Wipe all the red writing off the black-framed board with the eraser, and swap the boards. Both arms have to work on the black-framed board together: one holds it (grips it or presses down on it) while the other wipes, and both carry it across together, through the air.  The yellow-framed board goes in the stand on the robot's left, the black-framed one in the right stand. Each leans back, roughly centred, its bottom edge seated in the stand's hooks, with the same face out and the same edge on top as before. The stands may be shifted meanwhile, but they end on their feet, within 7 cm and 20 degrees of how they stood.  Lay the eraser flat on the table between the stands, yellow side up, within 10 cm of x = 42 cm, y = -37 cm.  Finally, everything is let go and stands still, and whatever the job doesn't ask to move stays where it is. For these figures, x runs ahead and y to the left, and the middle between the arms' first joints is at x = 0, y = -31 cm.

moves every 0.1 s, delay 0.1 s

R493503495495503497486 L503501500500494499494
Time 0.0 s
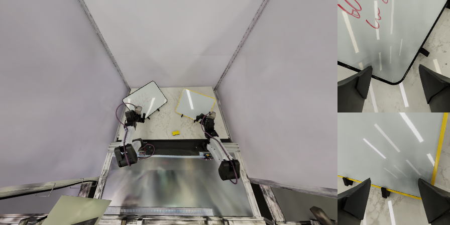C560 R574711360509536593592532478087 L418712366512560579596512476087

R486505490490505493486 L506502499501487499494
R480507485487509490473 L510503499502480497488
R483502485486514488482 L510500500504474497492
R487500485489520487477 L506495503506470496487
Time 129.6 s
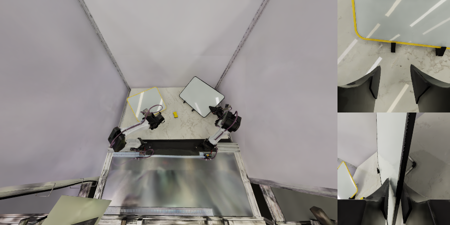C560 R602708389476501597567572516018 L443706353452555568579494561055

R499506492499511501500
R500505493499510501500
R500505494499510501507
R500506493499511501500
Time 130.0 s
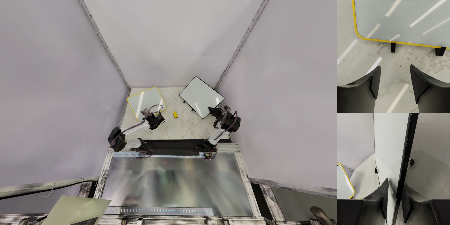C560 R601709387481501598569571513020 L443706353452555568579494561055

R500506493498510502500
R500506494498509504500
R501506496497507505500
R500506496497506505500
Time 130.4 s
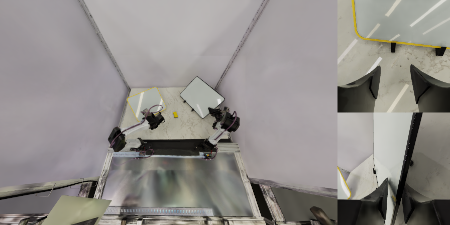C560 R600709386485499599572569511022 L443706353452555568579494561055

R500506497496505505500
R500506497496505505500
R500506497496505505500
R500506497496505505500
R500506497496505505500
R500506497496505505540
R500506497496505505540
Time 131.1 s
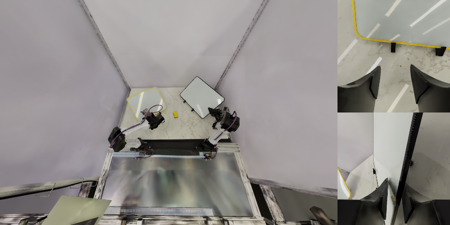C560 R601710386487500599574567510031 L443706353452555568579494561055

R498504496497504508537
R493496497499500510510
R491492498501498509506
R490489499502496508500
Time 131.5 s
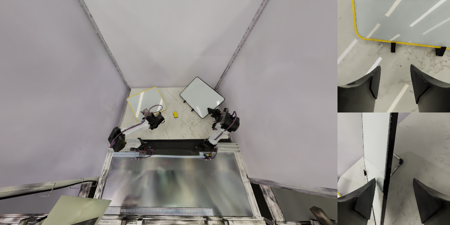C560 R603714385494505600574567501069 L443706353452555568579494561055

R492489500503496507500
R494489500503497506500
R496489496500499500508
R498488492497501492508
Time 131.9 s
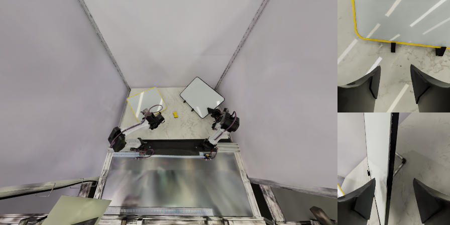C560 R602712385493504600570571502071 L443706353452555568579494561055

R501491482493506488506
R504500475488511486500
R505513469482516488500
R505521466479518490500
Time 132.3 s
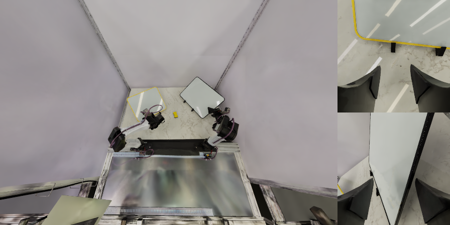C560 R600703379500505600579561497076 L443706353452555568579494561055

R503522467478518492500
R502523468477518494500
R498524474475516497500
R495524477474515499500
